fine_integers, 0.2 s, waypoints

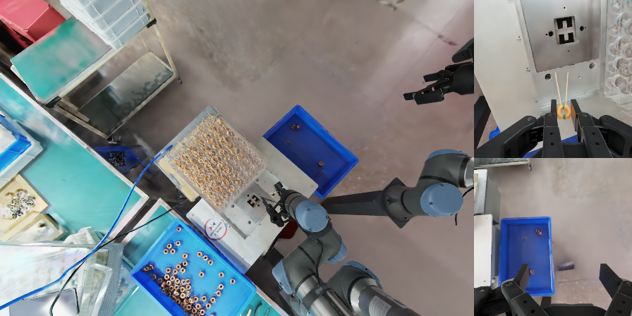R 376 -348 438, 45 -1 -89, 1 -100 2, 88. L 381 113 131, 26 -12 -96, 96 -3 27, 20. Camera 449 301 1020, 17 -16 -97, -64 -77 1
37646,-34794,43768,30369,265,7253,8758,38053,11341,13116,20713,19819,1535,1981

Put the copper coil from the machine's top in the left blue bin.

37646,-34794,43769,30369,264,7253,8760,39286,14814,12929,17524,20613,-1091,16
